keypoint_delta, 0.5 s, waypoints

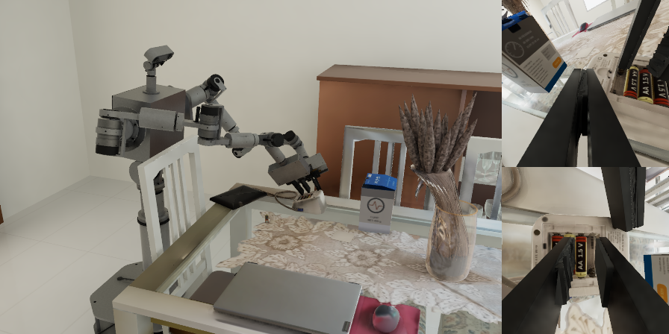R 217 756 1804, 56 80 23, 82 -48 -31, 20. L 274 750 1829, 19 29 -94, -90 43 -5, 0. Camera 836, 0 34 94, 100 0 0

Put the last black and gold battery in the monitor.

R503475462491507503512493494 L500500500500500500500500500
